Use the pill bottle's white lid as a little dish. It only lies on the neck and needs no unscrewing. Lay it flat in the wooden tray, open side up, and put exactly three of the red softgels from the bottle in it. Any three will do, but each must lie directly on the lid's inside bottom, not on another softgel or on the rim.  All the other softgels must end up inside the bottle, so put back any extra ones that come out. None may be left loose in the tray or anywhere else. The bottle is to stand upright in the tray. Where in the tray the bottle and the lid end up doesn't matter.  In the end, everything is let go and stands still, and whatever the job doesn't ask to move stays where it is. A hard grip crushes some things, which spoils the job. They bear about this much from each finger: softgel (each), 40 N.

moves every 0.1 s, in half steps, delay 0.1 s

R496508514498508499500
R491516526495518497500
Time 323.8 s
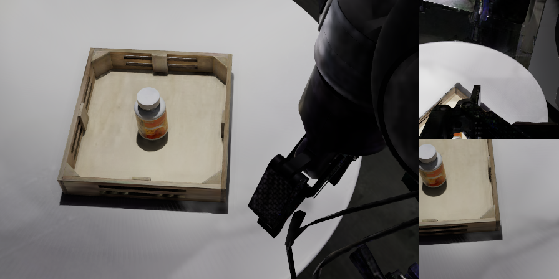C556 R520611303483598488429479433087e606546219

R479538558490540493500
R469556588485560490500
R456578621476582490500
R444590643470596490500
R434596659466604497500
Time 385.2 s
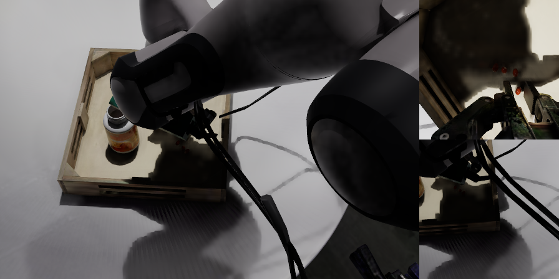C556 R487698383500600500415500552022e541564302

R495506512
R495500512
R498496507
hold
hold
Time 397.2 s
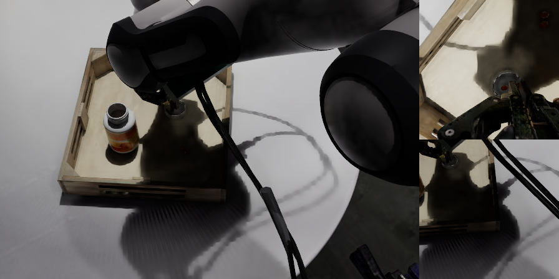C556 R482694396501600499422500438008e545572312

R489502512
R489494505
R494490500
R497492497
R501494496
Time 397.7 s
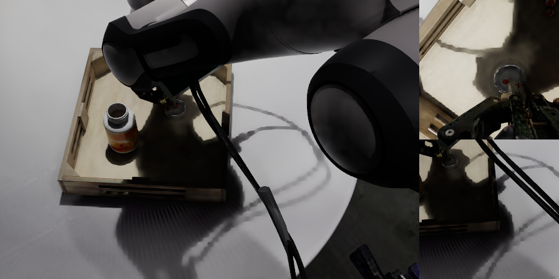C556 R480695398500600500422500437008e544575313

R505496496
R505496496
R505496494
R505496494
R503496495
R503496495
R503496495
R503496495
R503498495
R503498495
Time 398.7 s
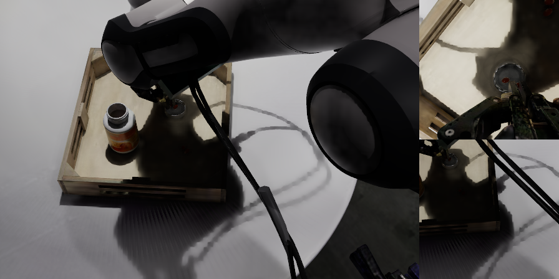C556 R480695398500600500422500438008e544575313

R503500495
R503500495
hold
hold
hold
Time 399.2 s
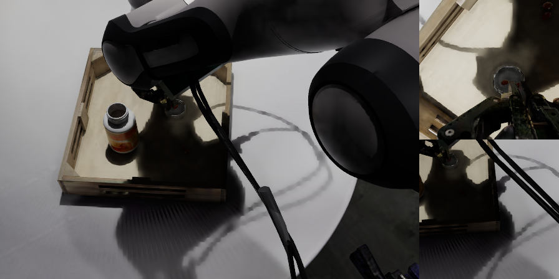C556 R481694397501600499422500438008e544574312

hold
hold
R499502502500500500518
R499502502500500500518
R499502502500500500518
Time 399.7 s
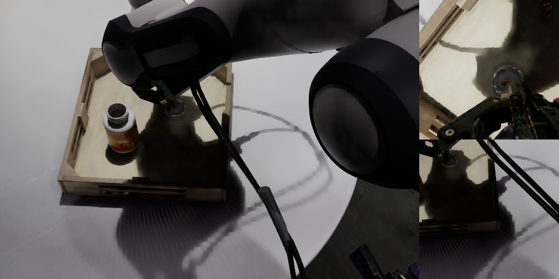C556 R481694397501600499422500438017e544574312

R499502502500500500508
R501498496
R500496487
R504492465
R507488446
R508484427
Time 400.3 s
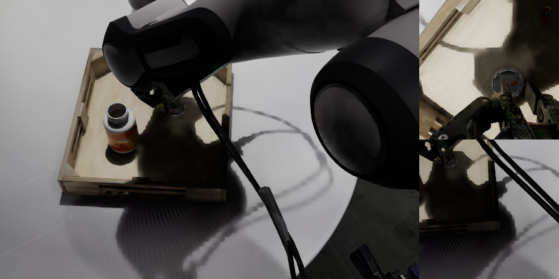C556 R482694394501600499422500437026e545571310

R508480414
R509482422
R508484435
R505488459
R500492477
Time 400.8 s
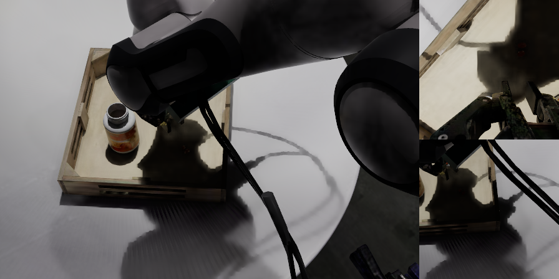C556 R484692384501600499423500436026e546565306

R495496489
R492498494502506501500
R491498496502506501500
R491498496
R493498496
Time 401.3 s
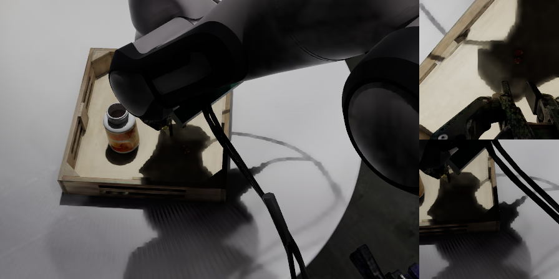C556 R484692383501600499422500437026e547563305

R495496497
R498496499
hold
hold
hold
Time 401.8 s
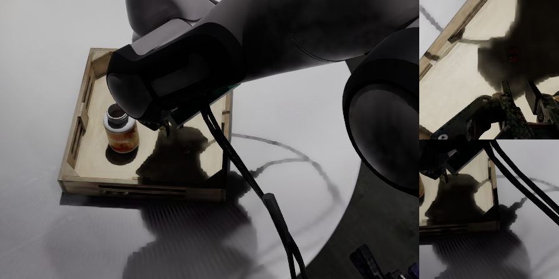C556 R483691382500600499422500438026e546563304

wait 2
R504504499
R507508496
R513514488
R518518482
R521522479
R524524481
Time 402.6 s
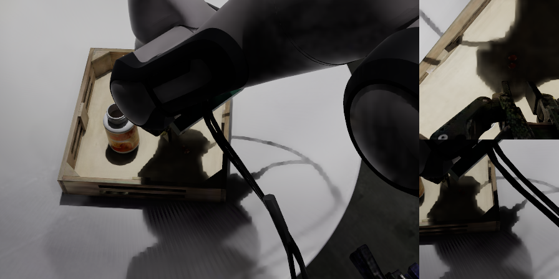C556 R484695379500600499422499438026e547562304

R521522488
R517518493
R515514500
R512510505
R509506510
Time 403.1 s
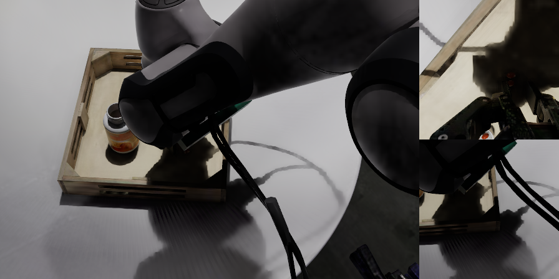C556 R486698376500600499422499438026e547562304

R509506510
R507504510
R507504510
R507504510
R507504510
R507504508
R504504507
R502504506
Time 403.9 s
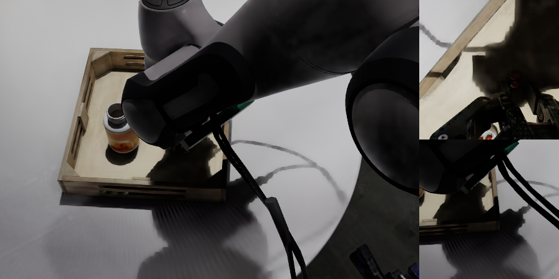C556 R487698377500600499422500438026e547562304

R499504502
R499504502
R499504502
R499504502
R498504501
R498504501
R498504501
R499502502
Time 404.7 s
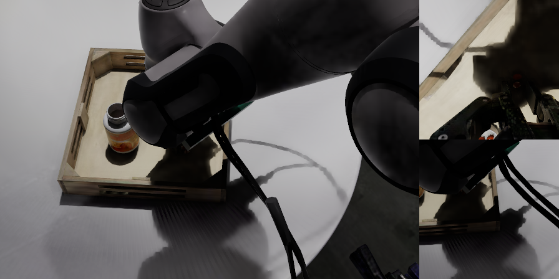C556 R487698377501600500422500438026e547562304

R499502502
hold
hold
hold
R499500502500500500474
R499500502500500500474
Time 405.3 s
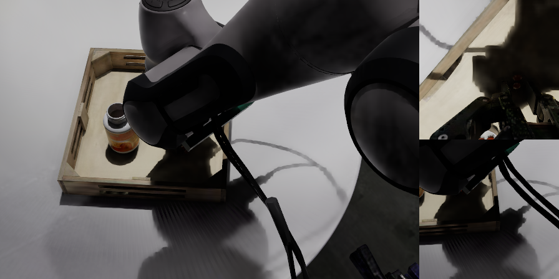C556 R487699377501600500422500438017e547562304

R499500502500500500475
R499500502500500500491
R499500502500500500495
R499500502500500500495
R498494501500500500495
R498488501
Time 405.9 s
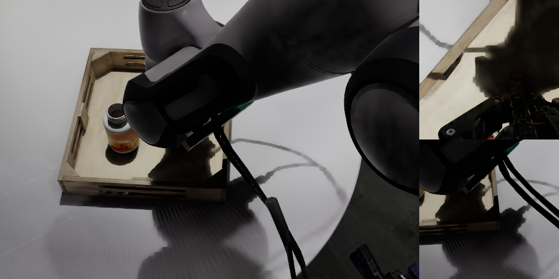C556 R487699378500600500422500438005e547562304

R498468501
R496448499
R493414496
R491384490
R481362485
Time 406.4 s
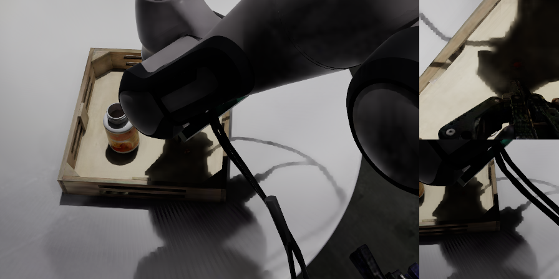C556 R485692381500600501422501438005e547561303

R472354481
R455376480
R438402481
R418440482494500502495
R402466487494500502495
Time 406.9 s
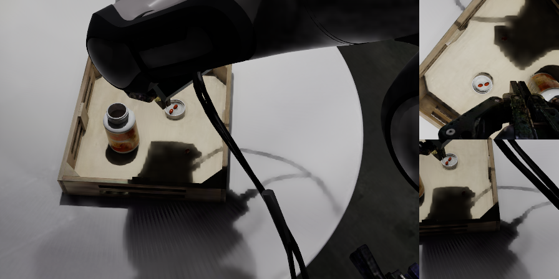C556 R476669382501600503422503437005e547557298

R400488492492500502495
R399504498492500502495
R416518499492500500495
R434524501492500500495
R456526498494500500495
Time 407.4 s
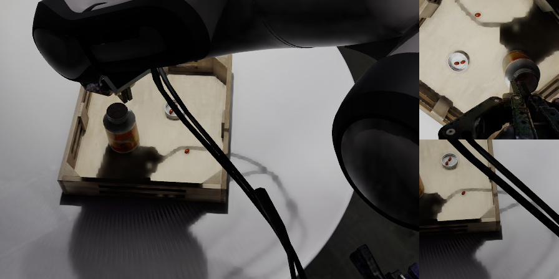C556 R463670382501600502422502437005e542561300

R474524495
R485516492
R491508490
R490500488
R490496488
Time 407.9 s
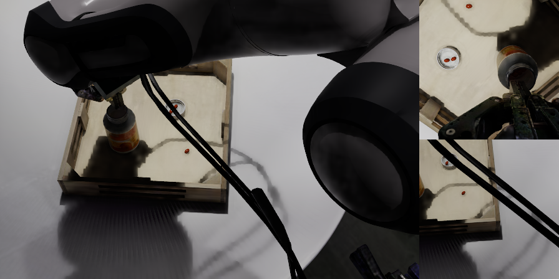C556 R460674383501600501422501437005e539566302

R490496488
R490496488
R490496488
R493496490
R495498491
R498498494
hold
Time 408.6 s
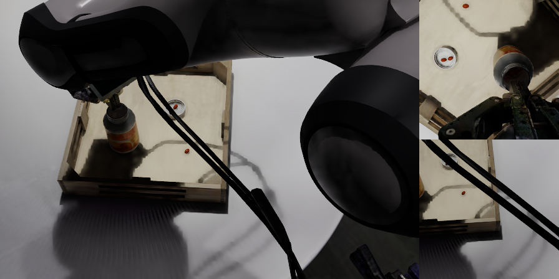C556 R459674382501600501422501437005e539566302

hold
hold
hold
hold
hold
